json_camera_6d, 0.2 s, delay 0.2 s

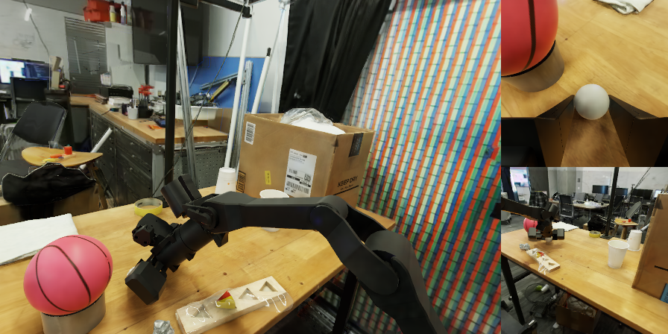R -222 218 534, -77 60 23, 9 -26 96, 38. Camera 412, 11 -95 -29
{"arm": {"position": [-0.222, 0.218, 0.534], "rotation": [-0.632, -0.760, -0.150, 0.085, -0.260, 0.962], "gripper": 0.038}}

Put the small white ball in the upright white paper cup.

{"arm": {"position": [-0.184, 0.150, 0.536], "rotation": [-0.588, -0.809, -0.029, 0.284, -0.240, 0.929], "gripper": 0.035}}
